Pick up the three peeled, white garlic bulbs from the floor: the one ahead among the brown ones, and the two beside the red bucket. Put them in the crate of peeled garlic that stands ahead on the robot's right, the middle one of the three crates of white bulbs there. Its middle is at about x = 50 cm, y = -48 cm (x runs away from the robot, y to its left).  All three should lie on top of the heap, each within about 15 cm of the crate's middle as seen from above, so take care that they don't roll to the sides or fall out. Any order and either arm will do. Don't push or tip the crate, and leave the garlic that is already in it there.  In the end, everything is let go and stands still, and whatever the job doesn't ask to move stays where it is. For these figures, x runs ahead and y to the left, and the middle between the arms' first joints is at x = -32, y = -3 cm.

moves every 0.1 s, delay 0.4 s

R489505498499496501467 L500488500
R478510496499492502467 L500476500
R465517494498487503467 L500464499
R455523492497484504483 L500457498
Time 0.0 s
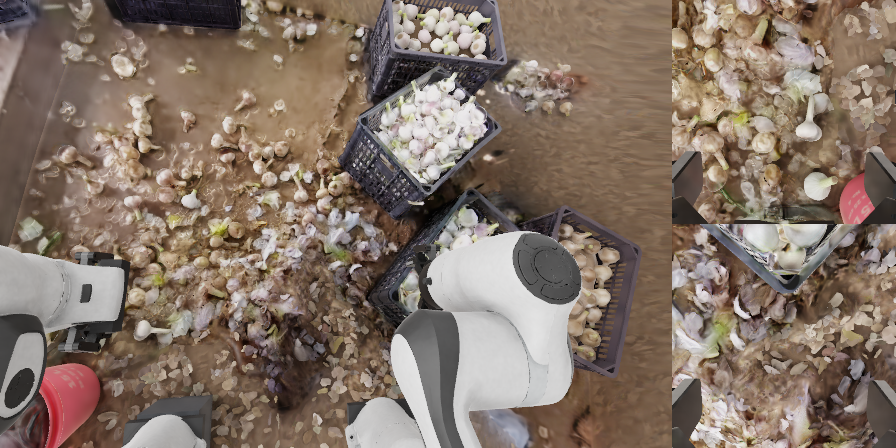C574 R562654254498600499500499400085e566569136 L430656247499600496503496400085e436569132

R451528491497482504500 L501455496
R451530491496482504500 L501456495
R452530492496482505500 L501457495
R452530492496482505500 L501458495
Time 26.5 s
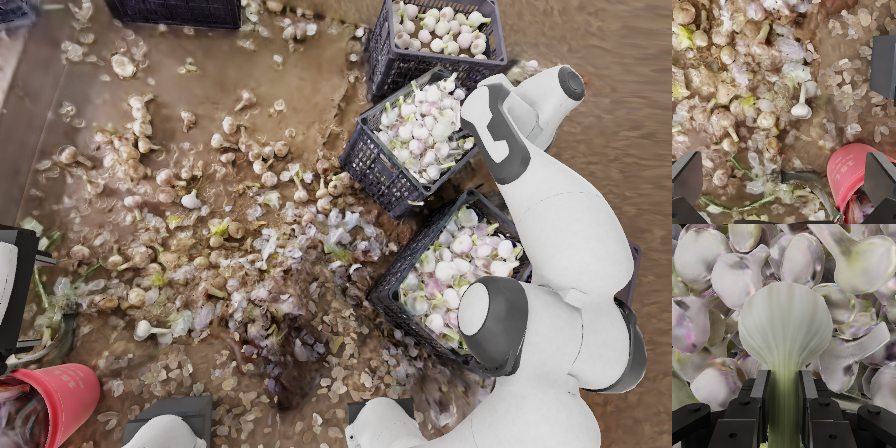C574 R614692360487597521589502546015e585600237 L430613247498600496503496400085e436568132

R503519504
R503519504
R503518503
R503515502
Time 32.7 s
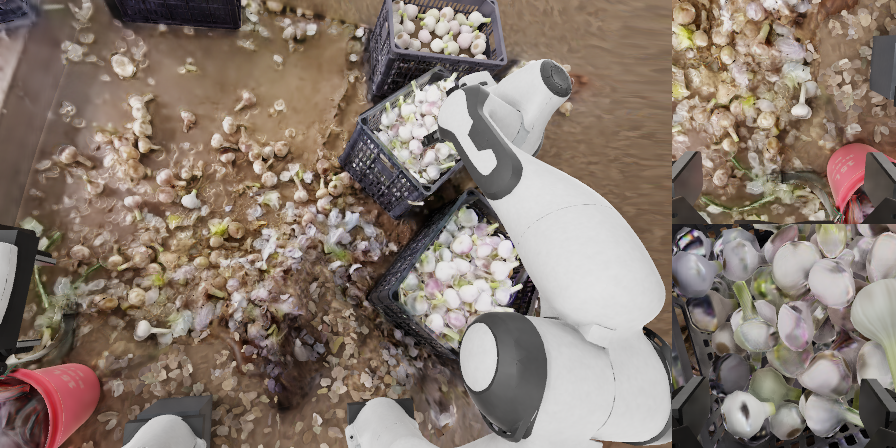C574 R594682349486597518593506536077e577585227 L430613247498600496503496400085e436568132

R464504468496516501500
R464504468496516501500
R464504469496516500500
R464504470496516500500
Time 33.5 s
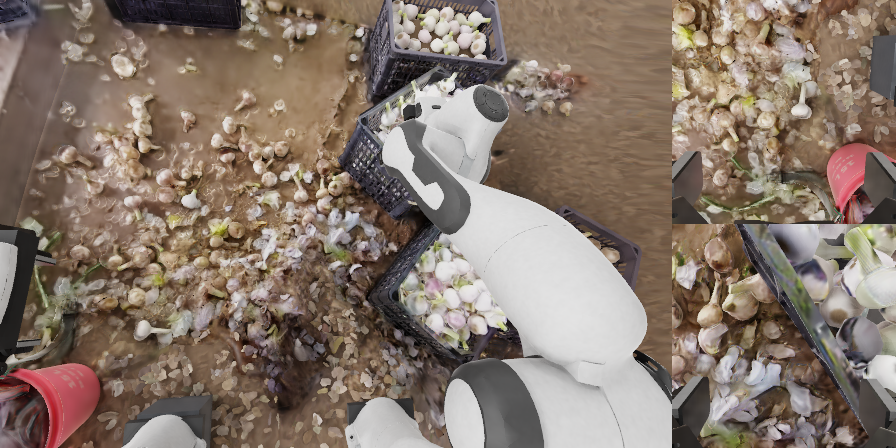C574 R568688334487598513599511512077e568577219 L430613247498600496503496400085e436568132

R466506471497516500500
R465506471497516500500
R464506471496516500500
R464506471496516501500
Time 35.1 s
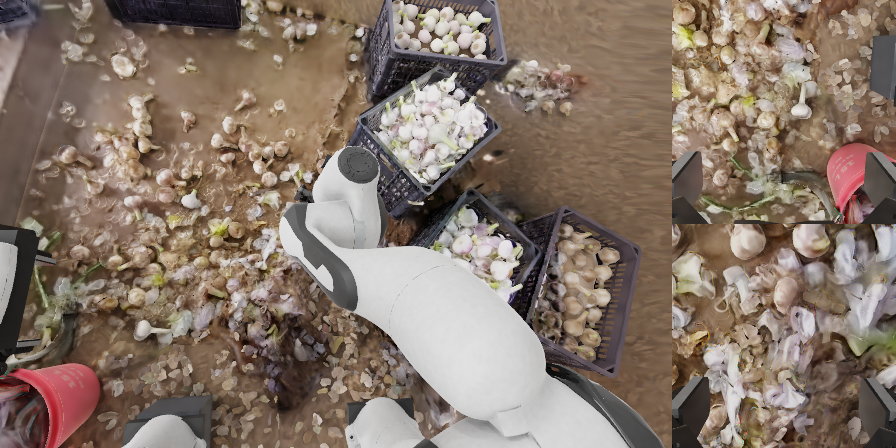C574 R519703304489599505591512461077e553572211 L430613247498600496503496400085e436568132

R465513478497516500500
R464515479497516499500
R463517480497517499500
R462518481497517499500
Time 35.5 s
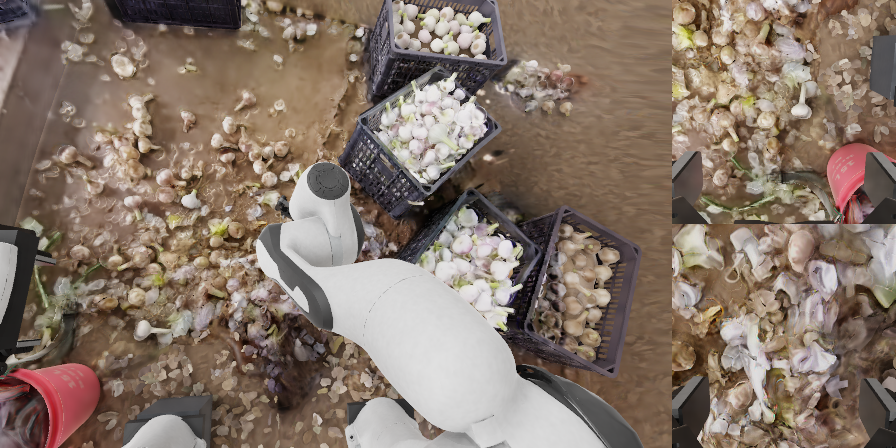C574 R507706296489599503586511450077e549572209 L430613247498600496503496400085e436568132

R462520481497516499500
R462520481496516499500
R462520482496516499500
R460519484497516499500
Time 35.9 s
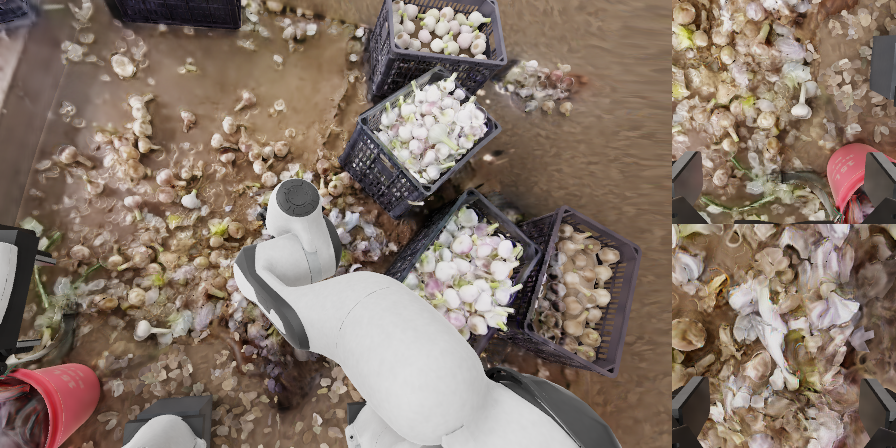C574 R496709288490599501579509439077e545573208 L430613247498600496503496400085e436568132

R458519486497517499500
R457519487497517499500
R456519487497516499500
R456520487497516499500
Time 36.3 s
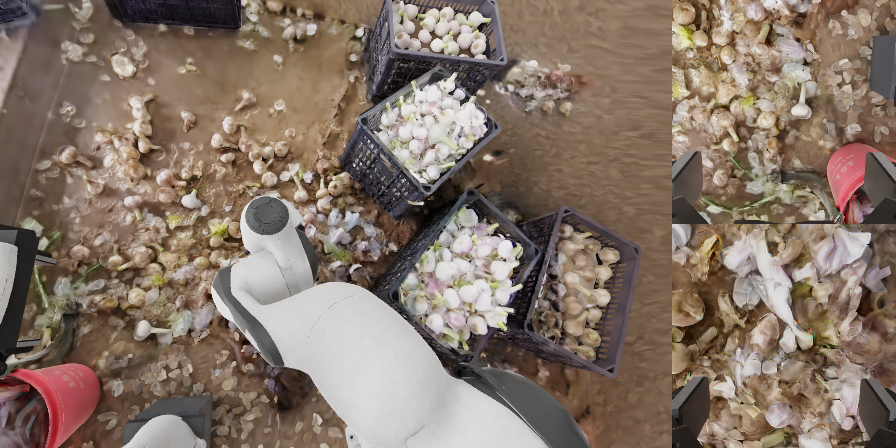C574 R485713279491600499571506430077e540575209 L430613247498600496503496400085e436568132

R456520487497516499500
R456520487496517499500
R455520487496517499500
R455520487496517499500
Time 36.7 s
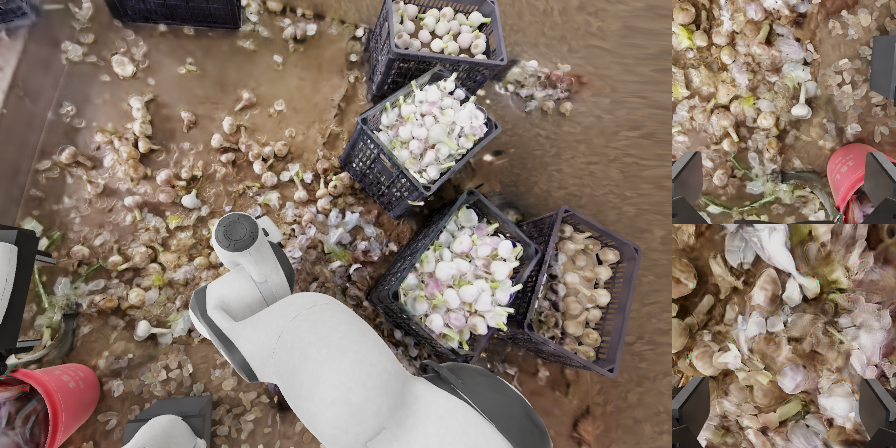C574 R473717272491600497561503421077e534577209 L430613247498600496503496400085e436568132

R454520487496517499500
R454521486496517499500
R454521485496518499500
R454521484495518499500
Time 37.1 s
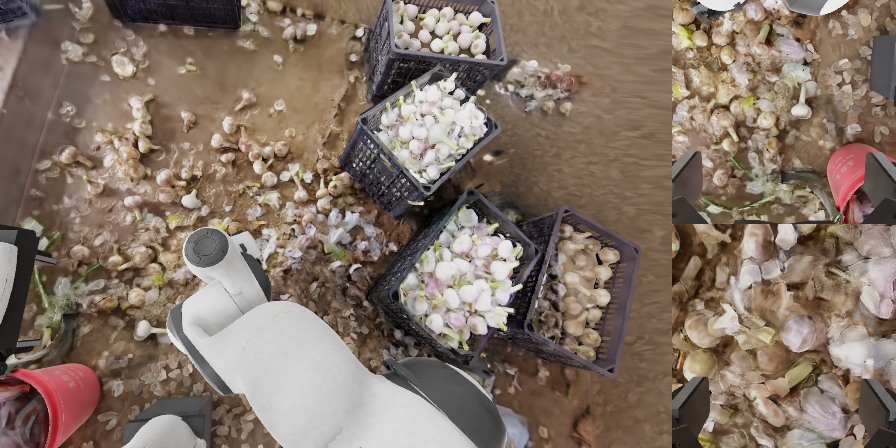C574 R461722265492600496551501414077e527580209 L430613247498600496503496400085e436568132

R454520484495518499500
R454520484495518498500
R454520484495518498500
R454520484494518498500
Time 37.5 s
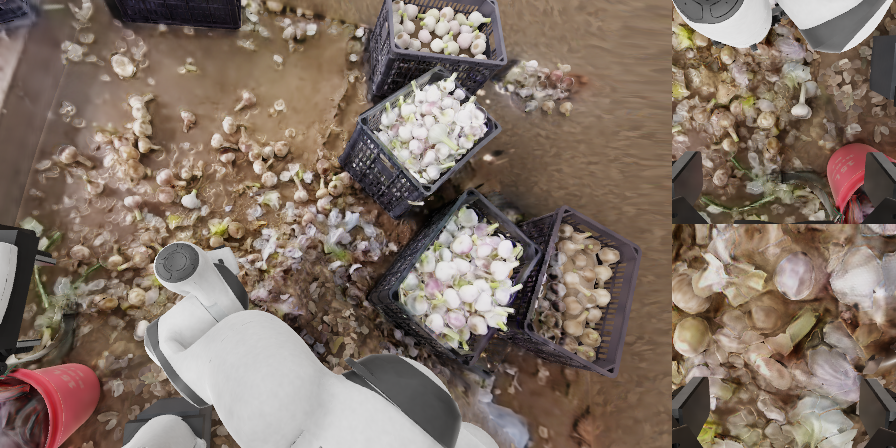C574 R449726258492599494540498409077e521585208 L430613247498600496503496400085e436568132

R453520483494518498500
R453521484494517498500
R453521484495516498500
R453521483496515498500
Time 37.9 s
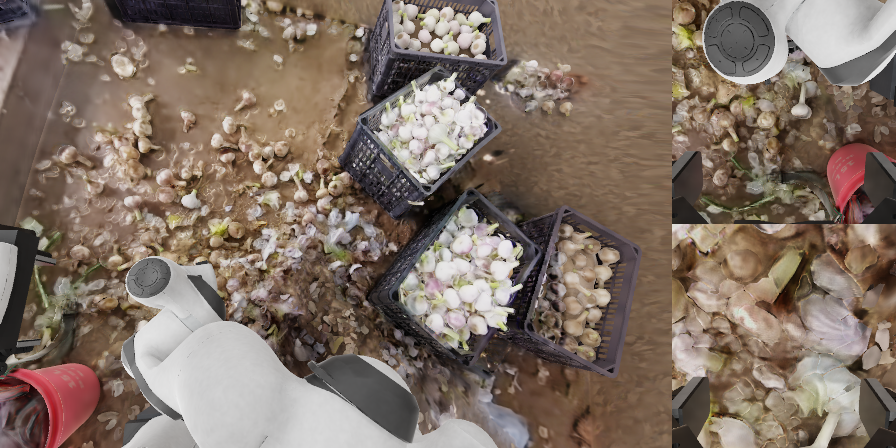C574 R437730251492599493528495404077e514590207 L430613247498600496503496400085e436568132

R453521482497512498500
R452521482497509498500
R464516489497507499500
R466516492498506499500
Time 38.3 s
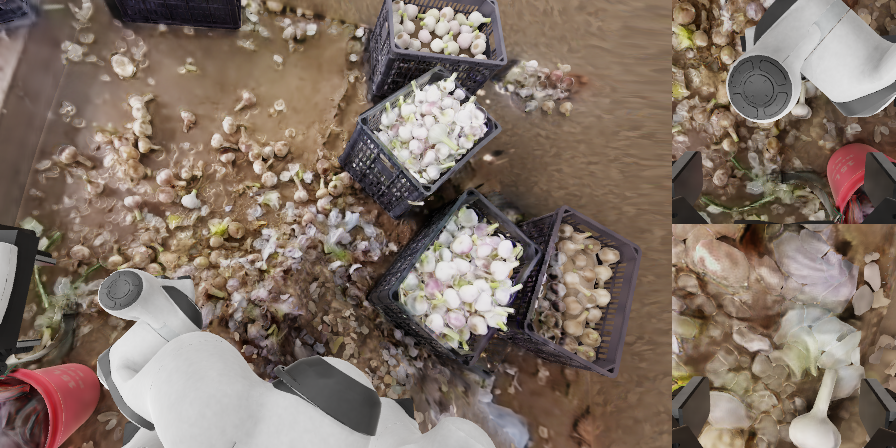C574 R426735244492599490517492402077e507596206 L430613247498600496503496400085e436568132

R470514494498506499500
R471513494498506499500
R476511496498506499500
R478510496498505499500
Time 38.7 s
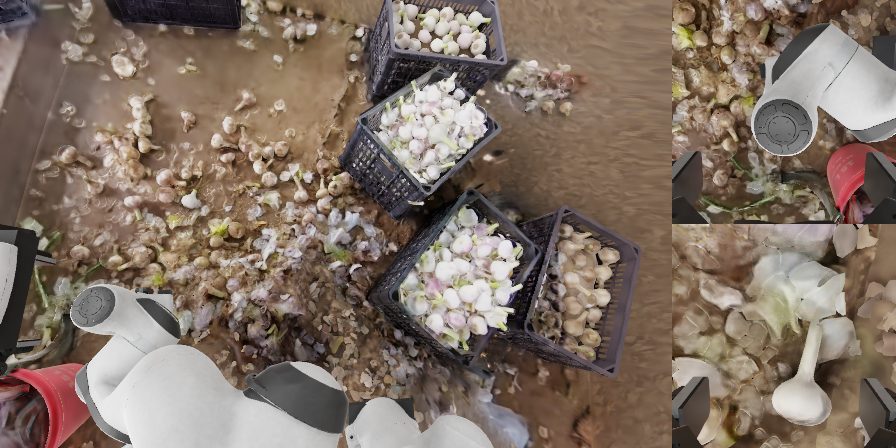C574 R415739237492599490513491401077e501603203 L430613247498600496503496400085e436568132

R480510497498505499500
R481509498499505499500
R482509498499505499500
R483508498499505499500
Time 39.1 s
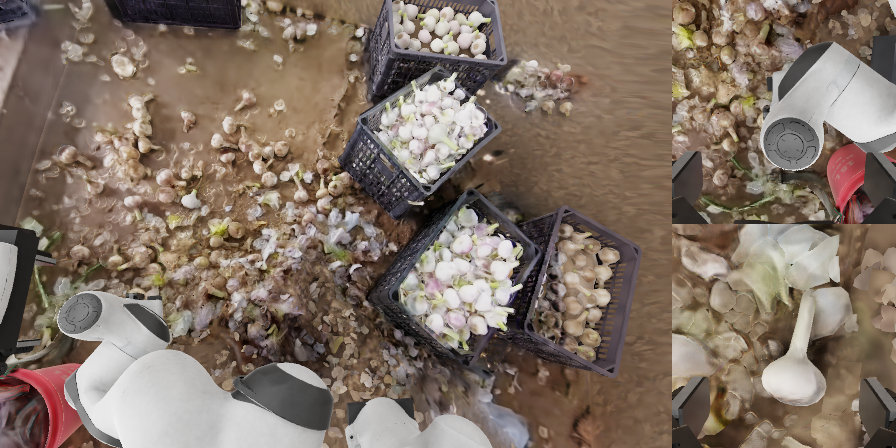C574 R409741234492599489512490401077e498607202 L430613247498600496503496400085e436568132

R484508499499505498500
R485508499499505498500
R485508500499505498500
R487507501499505499500
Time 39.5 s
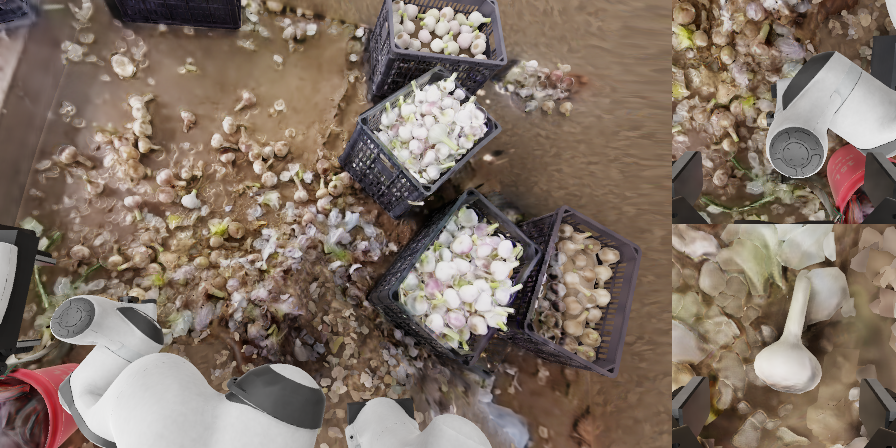C574 R405743232491599489512490401077e496610201 L430613247498600496503496400085e436568132

R490506503499505499500
R492505504499505499500
R493504504499505498500
R493504504499505499500
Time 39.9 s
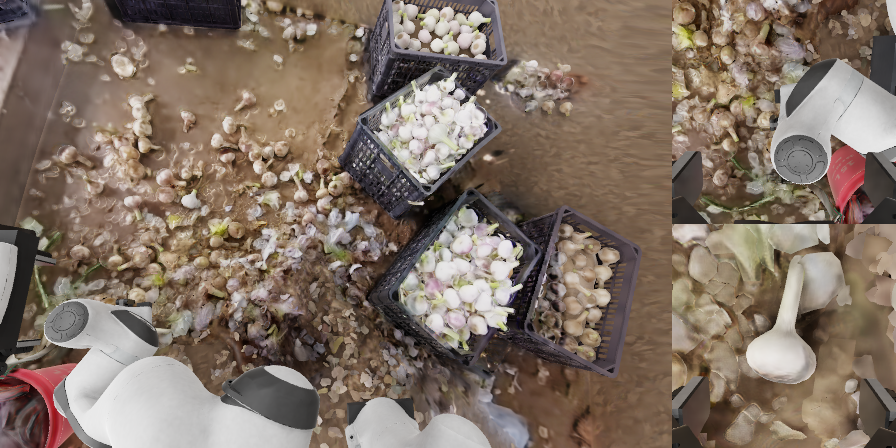C574 R403744231492599489512490401077e495612201 L430613247498600496503496400085e436568132

R492503503499504499500
R493502502499503500500
R495501500
R498500500
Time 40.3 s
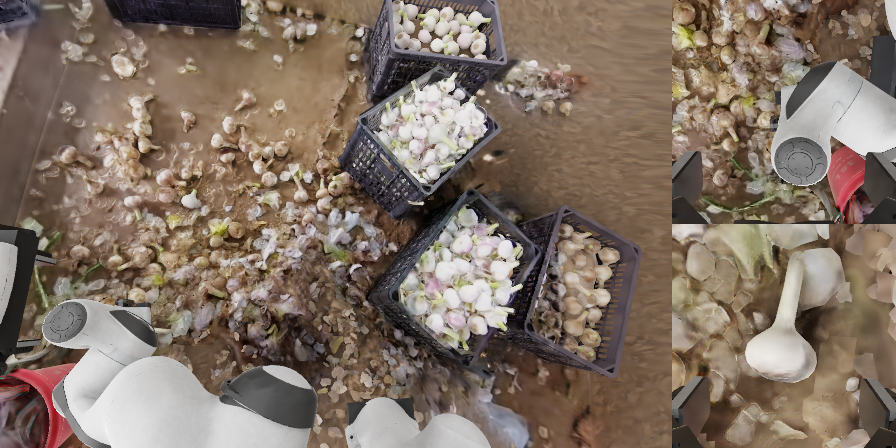C574 R402745231492599489511490401077e494613200 L430613247498600496503496400085e436568132

hold
R501498500
R502498500
R502498500
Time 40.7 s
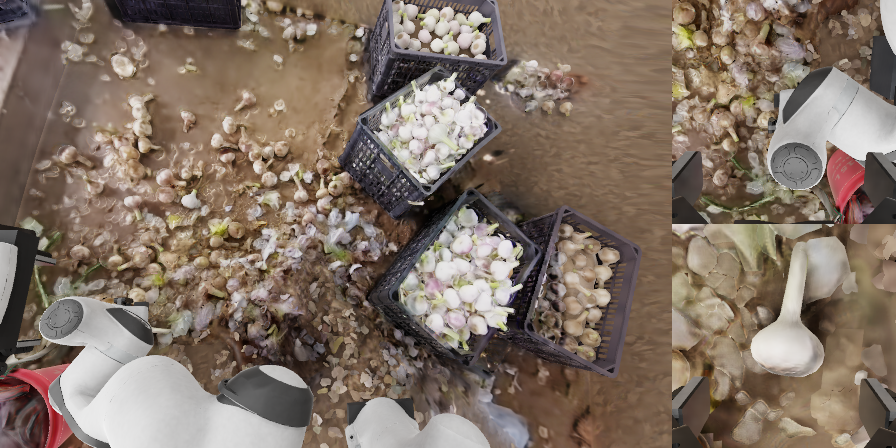C574 R400746232492599489508489401077e493616200 L430613247498600496503496400085e436568132

R502498500
R502498499
R502498499
R502498499
R502498499
R501510498
R501521497
R501530496
R500536495
R496535496
R492526498
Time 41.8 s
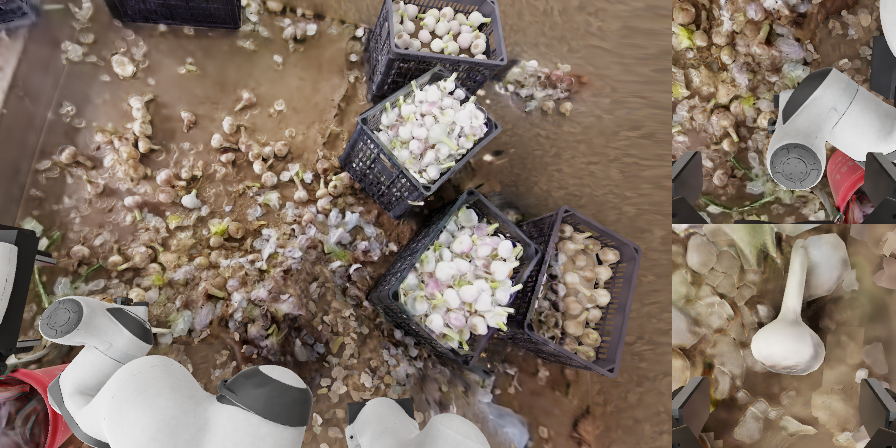C574 R400746232492599488507489401077e493616200 L430613247498600496503496400085e436568132

R490521499
R489517500
R489515500
R490516499
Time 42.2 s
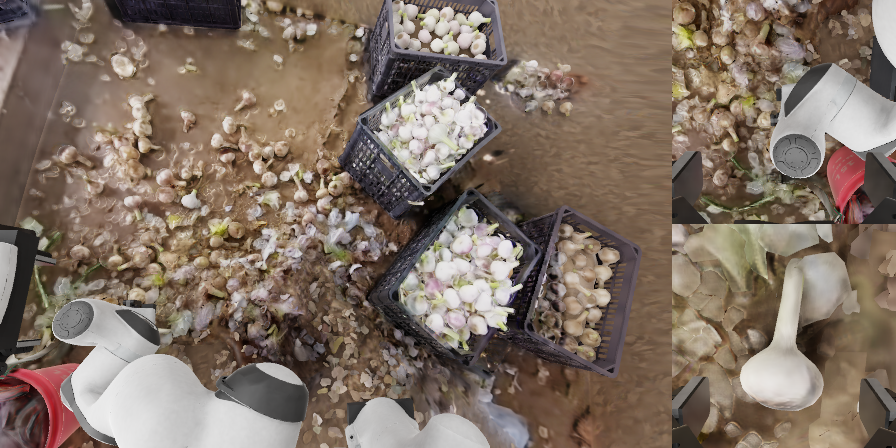C574 R403754230495599488507488401077e492620200 L430613247498600496503496400085e436568132

R490516499
R490517499
R490517499
R490514499
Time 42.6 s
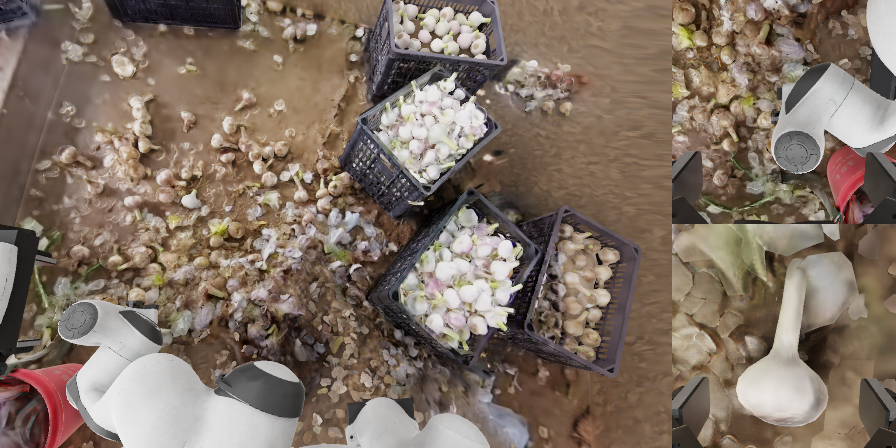C574 R403757230495599488507488401077e491623201 L430613247498600496503496400085e436568132

R490511499
R491508500
R491507500
R492506500
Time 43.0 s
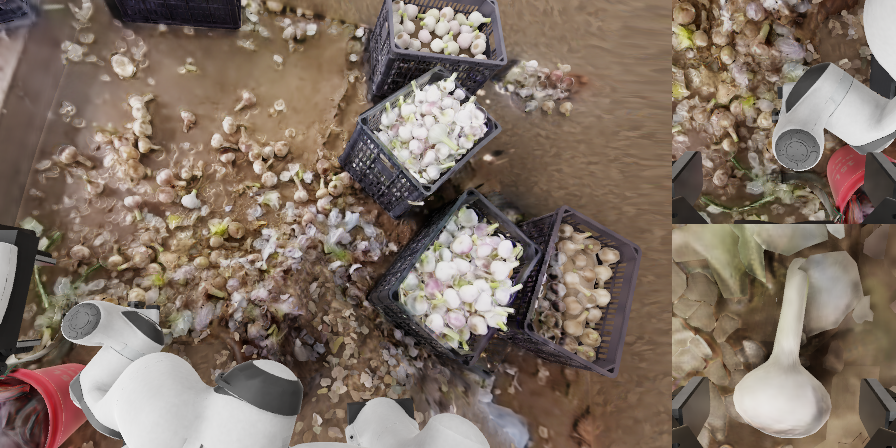C574 R403760230495599488507488401077e490625201 L430613247498600496503496400085e436568132

R495505500
R497503501
hold
hold
